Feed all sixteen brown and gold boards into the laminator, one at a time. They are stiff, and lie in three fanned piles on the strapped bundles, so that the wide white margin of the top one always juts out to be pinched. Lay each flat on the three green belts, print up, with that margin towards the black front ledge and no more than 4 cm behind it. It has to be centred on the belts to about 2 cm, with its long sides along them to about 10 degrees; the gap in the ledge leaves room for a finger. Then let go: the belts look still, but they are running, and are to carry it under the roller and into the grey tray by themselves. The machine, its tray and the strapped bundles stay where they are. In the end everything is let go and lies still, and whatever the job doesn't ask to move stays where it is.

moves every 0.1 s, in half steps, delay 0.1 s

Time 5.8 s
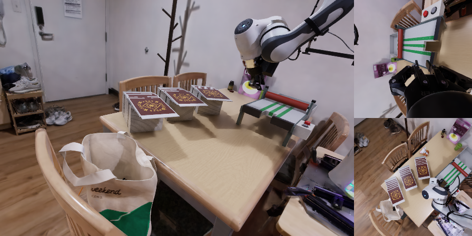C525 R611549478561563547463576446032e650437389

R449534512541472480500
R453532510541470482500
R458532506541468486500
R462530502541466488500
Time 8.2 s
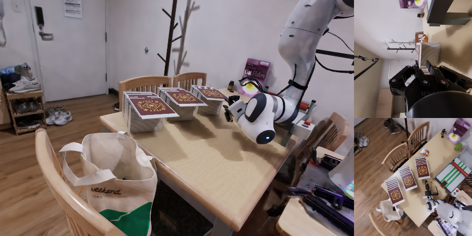C525 R575575481482502598501600498032e619458404

R477504513
R479502511
R486500509
R490498507
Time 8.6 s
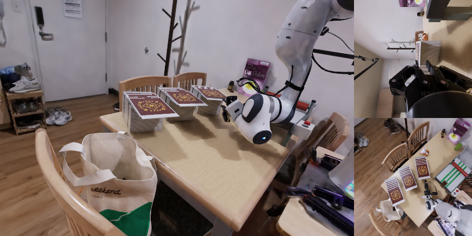C525 R572576482482502598501600499032e618460405

R492496506
R494496504
R494496504
R496496504
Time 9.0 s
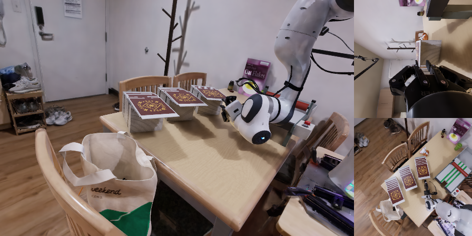C525 R572576482481501598501600499032e617460405

R496498502
hold
hold
hold
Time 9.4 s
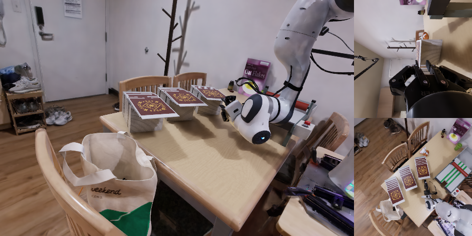C525 R571576482480501598501600500032e617460405

hold
hold
hold
hold
